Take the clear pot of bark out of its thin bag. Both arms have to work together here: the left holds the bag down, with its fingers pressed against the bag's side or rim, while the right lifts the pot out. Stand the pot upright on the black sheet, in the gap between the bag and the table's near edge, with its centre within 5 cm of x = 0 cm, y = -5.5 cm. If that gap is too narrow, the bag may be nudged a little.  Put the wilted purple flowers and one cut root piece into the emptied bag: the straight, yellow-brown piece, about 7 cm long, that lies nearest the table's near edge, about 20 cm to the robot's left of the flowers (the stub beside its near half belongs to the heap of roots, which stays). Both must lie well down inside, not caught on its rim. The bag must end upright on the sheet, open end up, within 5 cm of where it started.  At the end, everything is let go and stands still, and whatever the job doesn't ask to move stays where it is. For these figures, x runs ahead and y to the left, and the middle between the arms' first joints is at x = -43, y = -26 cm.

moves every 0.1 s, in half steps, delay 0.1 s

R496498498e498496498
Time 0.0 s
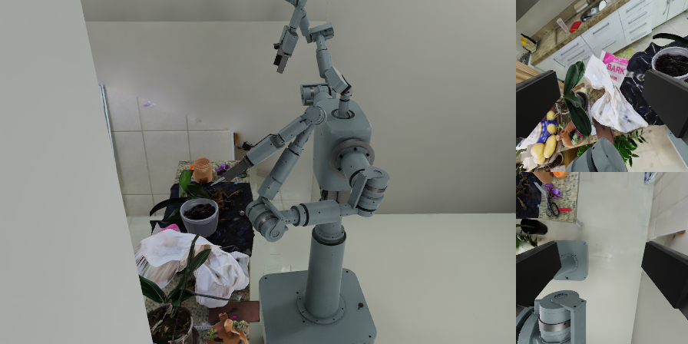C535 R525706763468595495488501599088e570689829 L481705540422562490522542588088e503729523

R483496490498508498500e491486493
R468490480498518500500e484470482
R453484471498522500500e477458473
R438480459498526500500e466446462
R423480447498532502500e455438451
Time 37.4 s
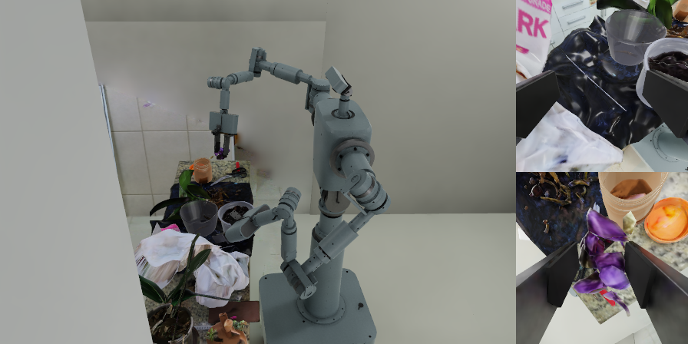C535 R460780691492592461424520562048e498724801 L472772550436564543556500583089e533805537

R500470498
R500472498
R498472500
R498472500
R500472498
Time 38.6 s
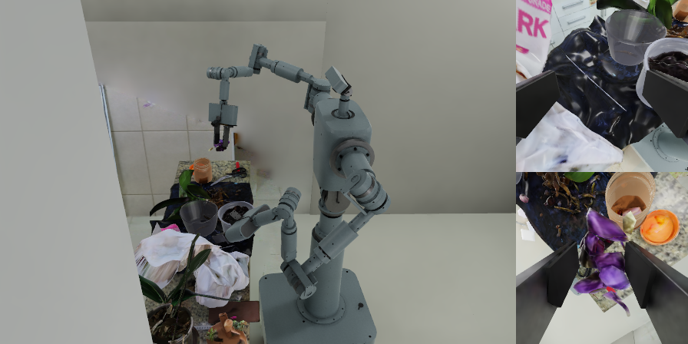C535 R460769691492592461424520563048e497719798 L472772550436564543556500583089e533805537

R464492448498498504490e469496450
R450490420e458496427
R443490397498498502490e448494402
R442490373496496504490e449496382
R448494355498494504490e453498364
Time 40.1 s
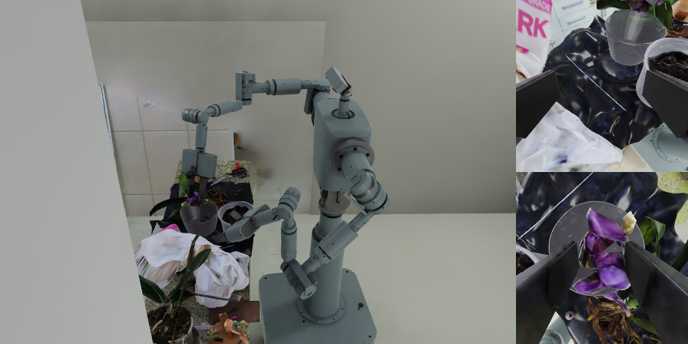C535 R443775596489591460419515557048e488718707 L472772550436564543556500583089e533805537

R520512466502498500490e518502464
R509506487e510500483
hold
hold
hold
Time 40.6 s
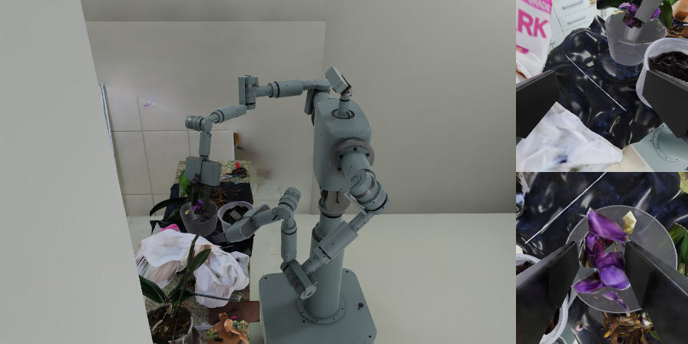C535 R447777590489591461419515556048e491719699 L472772550436564543556500583089e533805537

hold
R500510500
R500522500
R500526500
R500526500
R500528502
R500528502
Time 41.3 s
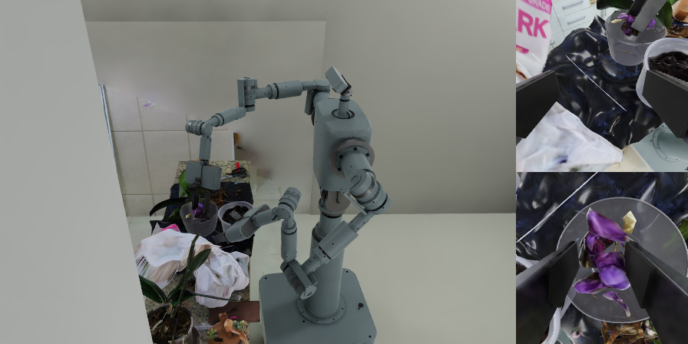C535 R447782589490591461418515556048e491722699 L472772550436564543556500583089e533805537

R500526500
R502526500
R502526500
R500526500
R500526500
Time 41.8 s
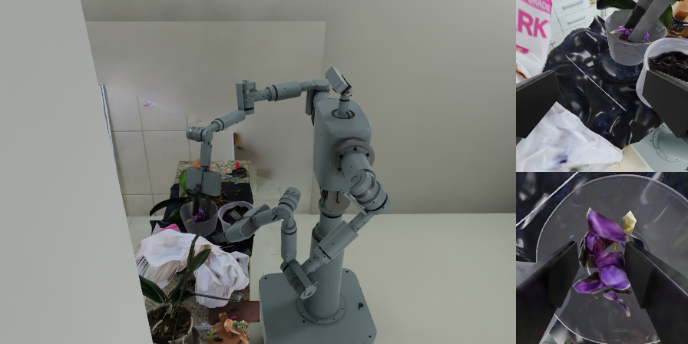C535 R447789589490591461419515556048e490726700 L472772550436564543556500583089e533805537

R500528502
R500524502
R500522500
R502518500e500522498
R502514500e500520500
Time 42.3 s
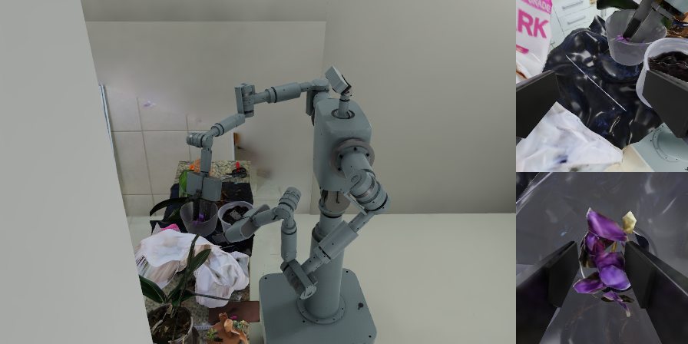C535 R446796590489591461418514556048e489729701 L472772550436564543556500583089e533805537

R500506498500502500514
R500500500500500500513
R498500500500500500508
R500500500
hold
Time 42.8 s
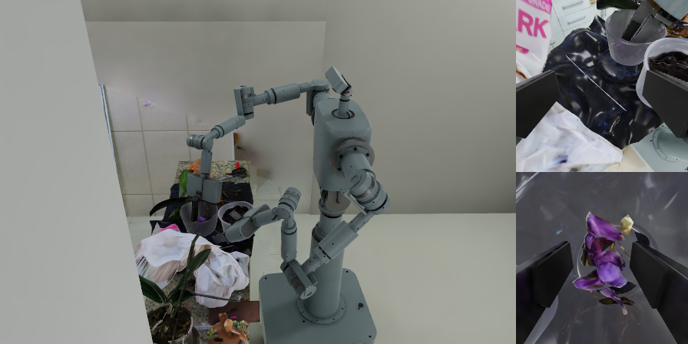C535 R446797590489591461419514557061e489732700 L472772550436564543556500583089e533805537

hold
R500490500
R500478500
R498472500
R498472500
R500472500
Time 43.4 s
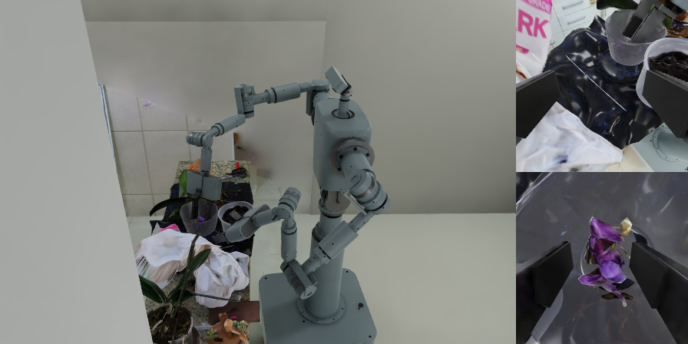C535 R447794590489592461419515557061e489730700 L472772550436564543556500583089e533805537

R500472500
R500474500500500500528
R500474500500500500528
R500472498500500500512
R500472498
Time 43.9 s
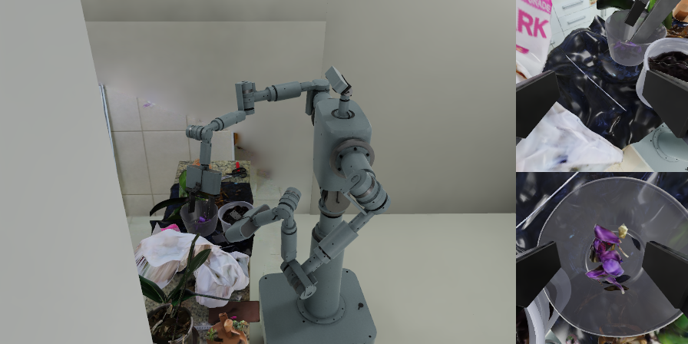C535 R447787590490592461419515557089e490726700 L472772550436564543556500583089e533805537

R500472500
R498472500
R498472500
R500472500
R500472500e502494496
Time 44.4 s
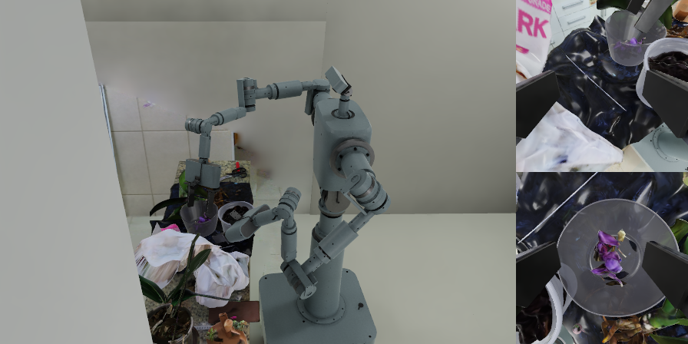C535 R447779590490592461419515557089e491722698 L472772550436564543556500583089e533805537

R500474498e503496494
R502486496
R502496500
R500498500
hold
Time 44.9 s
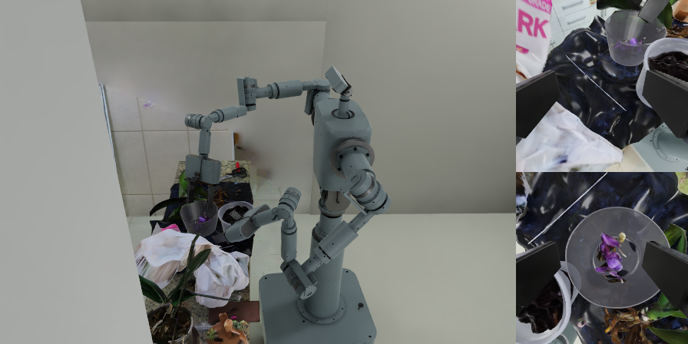C535 R447775590490592461419515557089e492720697 L472772550436564543556500583089e533805537

hold
hold
hold
hold
hold
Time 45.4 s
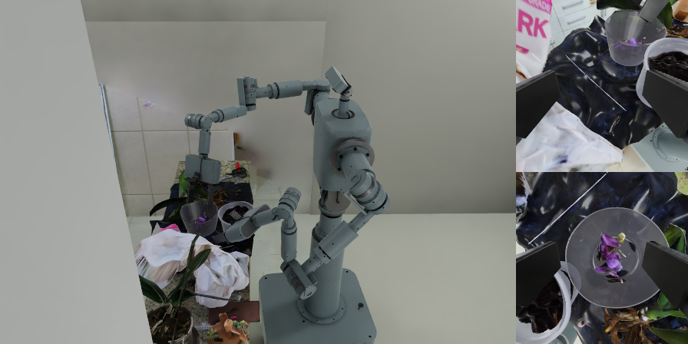C535 R447775590490592461419515557089e492720697 L472772550436564543556500583089e533805537

hold
hold
hold
hold
hold
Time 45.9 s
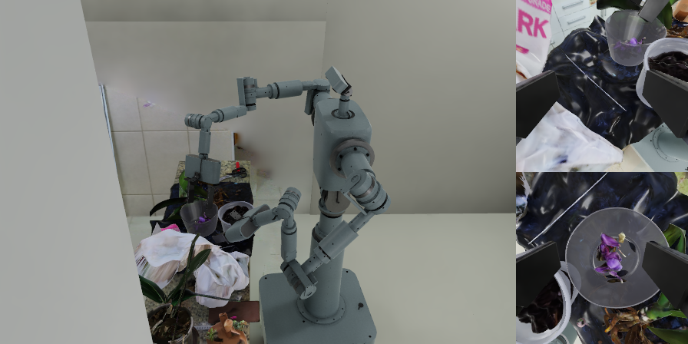C535 R447775590490592461419515557089e492720697 L472772550436564543556500583089e533805537

done
